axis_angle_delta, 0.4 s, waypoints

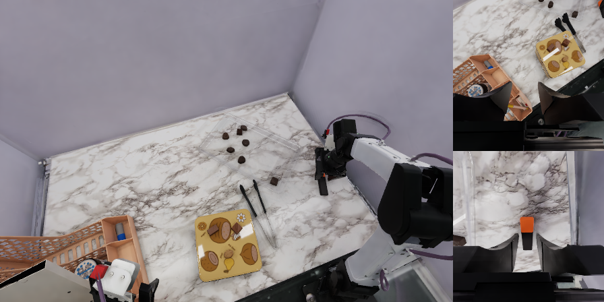R 321 -467 26, 20 -9 -97, -41 -91 0, 41. L 194 172 208, 68 -45 -57, -55 -83 0, 64. Camera 125 -10 756, 50 -17 -85, -34 -94 -1

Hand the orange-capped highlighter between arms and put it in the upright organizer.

right position: -0.7 0.4 -0.7; rotation: 0.47 0.88 -0.02 1.2; gripper: 4.0
left position: 0.0 0.0 0.0; gripper: 6.5
